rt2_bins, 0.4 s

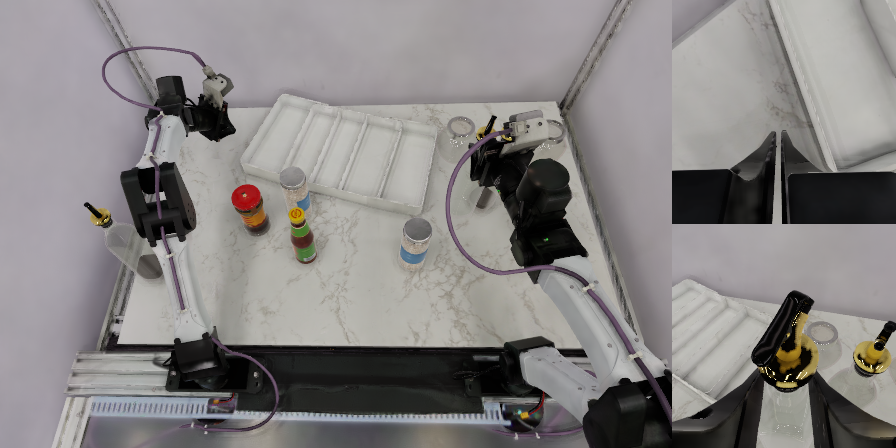R 362 -225 305, 98 22 -2, 22 -98 0, 28. L 607 338 91, 63 -52 -58, -63 -78 1, 0. Camera -174 0 949, 49 6 -87, 2 -100 -5

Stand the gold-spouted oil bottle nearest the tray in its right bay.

0 128 127 128 128 128 128 255 128 128 128 128 128 128 255
